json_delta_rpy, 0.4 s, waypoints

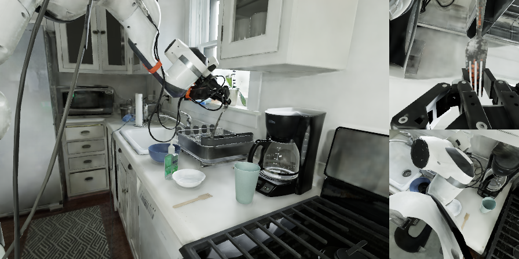R 838 -110 327, 70 -39 -60, 37 92 -16, 23. Camera -69 -463 408, 85 48 -22, 50 -87 4

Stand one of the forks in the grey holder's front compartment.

{"arm": {"position": {"x": 41.0, "y": 8.9, "z": 10.7}, "rotation": {"roll": 3.0, "pitch": -8.7, "yaw": -7.4}, "grip": 0.00}}
